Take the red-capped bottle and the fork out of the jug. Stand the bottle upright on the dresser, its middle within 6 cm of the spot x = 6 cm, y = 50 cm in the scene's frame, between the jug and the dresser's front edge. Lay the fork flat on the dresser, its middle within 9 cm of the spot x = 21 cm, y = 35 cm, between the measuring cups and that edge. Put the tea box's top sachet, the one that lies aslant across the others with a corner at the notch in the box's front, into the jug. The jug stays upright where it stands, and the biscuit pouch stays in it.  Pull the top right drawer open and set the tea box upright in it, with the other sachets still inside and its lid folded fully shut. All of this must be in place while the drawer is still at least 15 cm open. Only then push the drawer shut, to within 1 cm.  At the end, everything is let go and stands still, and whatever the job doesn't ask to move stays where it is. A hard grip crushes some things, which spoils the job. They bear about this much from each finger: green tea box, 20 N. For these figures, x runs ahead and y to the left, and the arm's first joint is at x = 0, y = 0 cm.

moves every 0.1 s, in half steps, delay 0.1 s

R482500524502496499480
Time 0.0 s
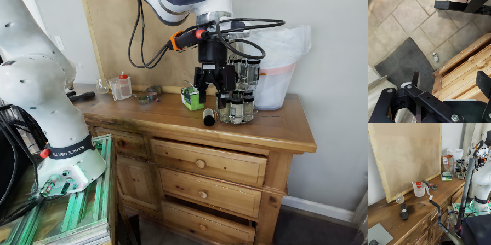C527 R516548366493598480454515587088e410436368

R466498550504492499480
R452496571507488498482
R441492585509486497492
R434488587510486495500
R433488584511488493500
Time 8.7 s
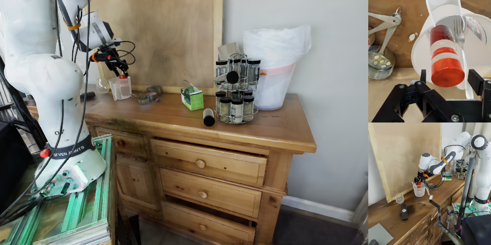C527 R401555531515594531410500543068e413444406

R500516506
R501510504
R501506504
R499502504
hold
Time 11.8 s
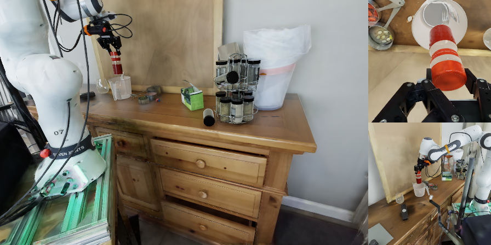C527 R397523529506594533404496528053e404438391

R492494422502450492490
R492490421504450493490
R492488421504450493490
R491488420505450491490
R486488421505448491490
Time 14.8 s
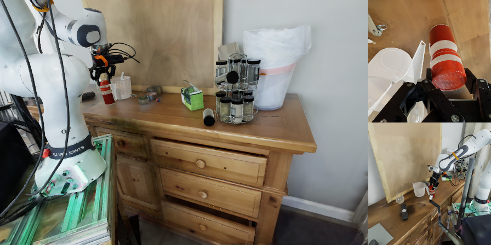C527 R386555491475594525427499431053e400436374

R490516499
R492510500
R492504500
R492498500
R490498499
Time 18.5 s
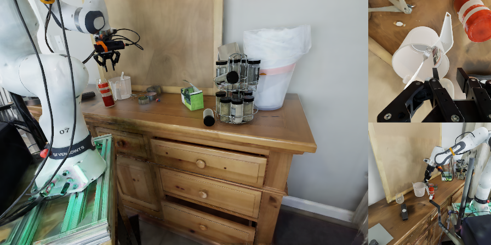C527 R392540511483593533413501451034e402436380

R500506590499550502500
R502504590501550502500
R502504592501552502500
R500506592503552505500
R499506594503552505500
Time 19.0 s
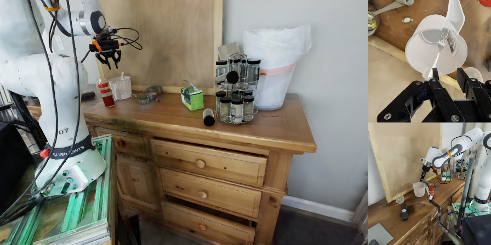C527 R393539522494592538402502479034e404438388

R498506589503548505500
R496508582503542505500
R493508571501536504500
R495510553499526504500
R497510545498522501500
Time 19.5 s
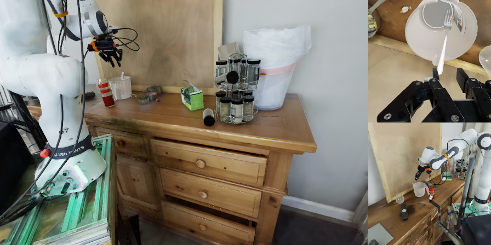C527 R394538533502591541400501504034e406440397

R499510539498520499500
R499508539498520499500
R499510537498520499500
R501510538498520499500
R501510538496520499500
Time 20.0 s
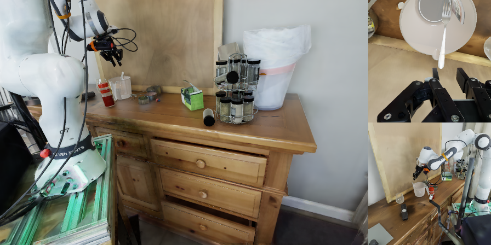C527 R394538538506591541401499515034e407442401

R500512534496516499500
R500512529496512499500
R499512523499508498500
R501512519499506498500
R501512517499506498500
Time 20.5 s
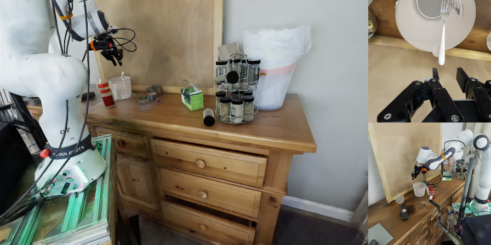C527 R394538540507591541402499520034e408443403

R499512516499506498500
R500512515
R499508510
R500504506
hold
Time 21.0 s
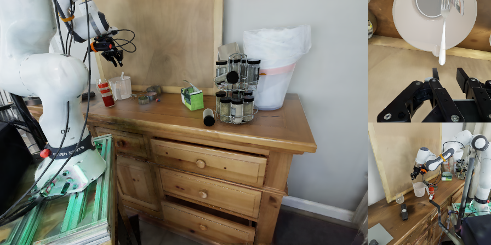C527 R394540542509591540403500523034e408444406

hold
R501496498
R499498496
R499498496
R499498496
R501498496
R501498496
R501498496
R501498496
R501498496
R501498496
R501498496
R501500496
R501500496
R501502496
R501502496
R503524505498512499500
R505540512498522501500
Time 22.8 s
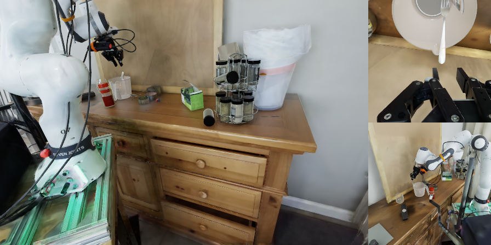C527 R394539543510591540403500524034e408444407

R503552518499528502500
R498544522499520502500
R496542526499512502500
R497534532501506502500
R498532535
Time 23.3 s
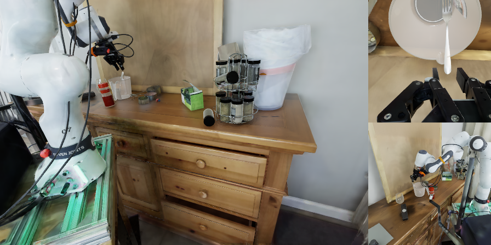C527 R395546542515592537406501535034e408445410

R498530535
R495528536501502502500
R494526536
R492526535
R492526535
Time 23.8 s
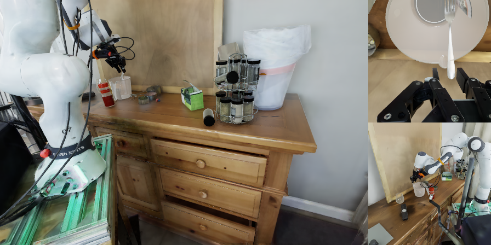C527 R397550543516592536407502537034e408447412

R492520533
R492516533
R491510531
R491508529
R489508528
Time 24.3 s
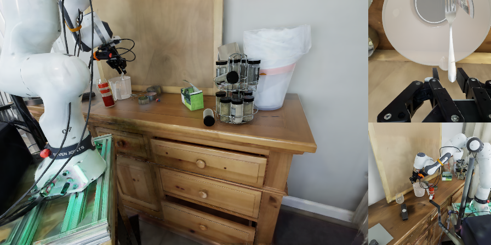C527 R397552544516592535407502537034e408448414

R490508526
R491510522
R495508517
R497504510
R499500504
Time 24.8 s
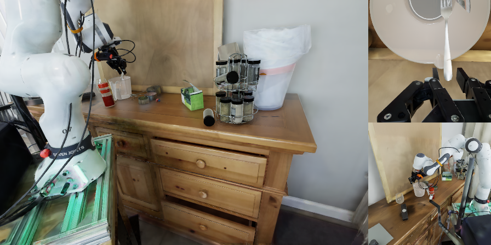C527 R396553547515592537407500537034e408450416

hold
R501496498
R501496496
R501498496
R501498496
R501498496
R501498496
R501498496
R501498496
R501498496
R501498496
R501498496
R501498496
R502498494
R502500494
R502502494
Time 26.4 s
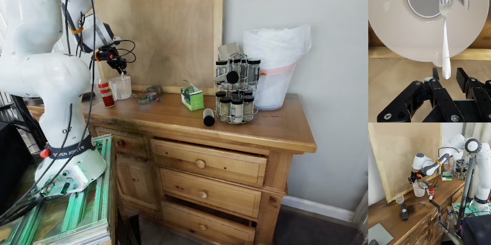C527 R395553548515592538407500537034e409450417

R502502494
R502502494
R501502496
hold
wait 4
R500500500500502500466
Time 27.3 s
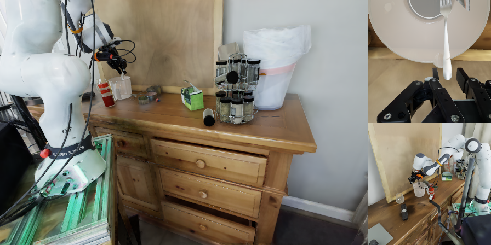C527 R396553548515592537407500537034e408450417

R500500500500502500466
R500500500500502500468
R500500500500500500478
R500500500500500500487
R500500500500500500488
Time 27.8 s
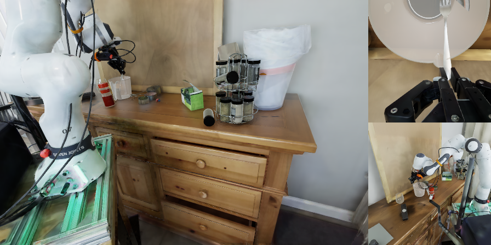C527 R396553548515592537407500538012e408450417

R500500500500500500488
R500500500500500500488
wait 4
R500454500
R501408498
R499366498
R494342498
R493342494
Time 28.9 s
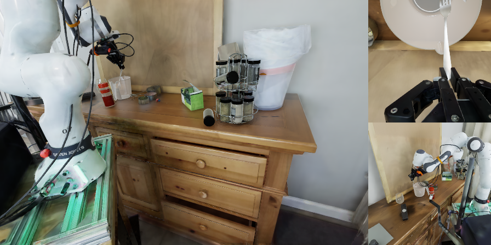C527 R397544547517591538408501539012e408448413

R497354491495494503490
R506414473484484504490
R513470458474476505490
R520518446467470505490
R524540442465466506490
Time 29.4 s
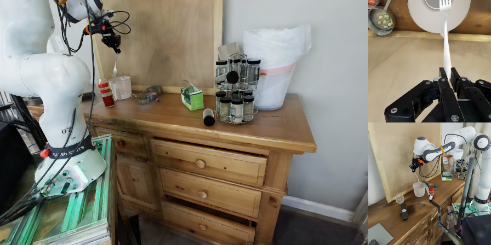C527 R398520542517592534407504537012e406442403

R523548438465464506490
R521548431464464508490
R518546426465464506490
R517544424467466507490
R517542424467466507490
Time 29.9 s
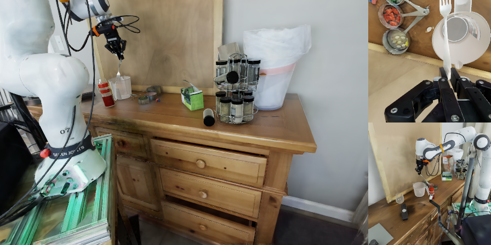C527 R406529528513598512402511516012e408442402

R517540424466466509490
R519540424466466509490
R518540426466466509490
R517542428468466509490
R515542427468466509490
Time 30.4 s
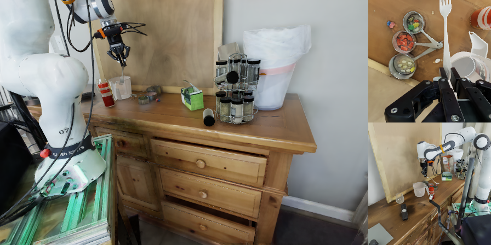C527 R412537513513599492401513496012e409442402

R514546431466466511490
R516550434466464511490
R516556440464464508490
R519564445464464508490
R519570451467466507490
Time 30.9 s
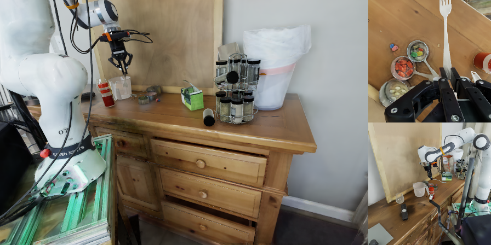C527 R417545497515595472403508475012e410442403

R517576457471468508490
R513580462481476509490
R510582466489484509490
R509586471496490507490
R509588478500492506490
